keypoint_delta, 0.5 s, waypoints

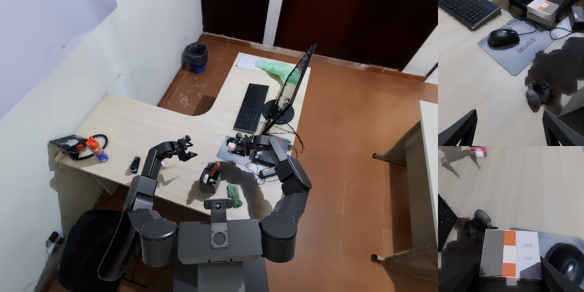R 78 1186 752, -80 58 17, 20 -1 98, 53. L -148 1168 730, 75 57 34, 41 2 -91, 64. Camera 1321, 0 84 54, 100 1 0

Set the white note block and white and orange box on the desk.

R439501536514500482479501402 L599504554492499420542502454
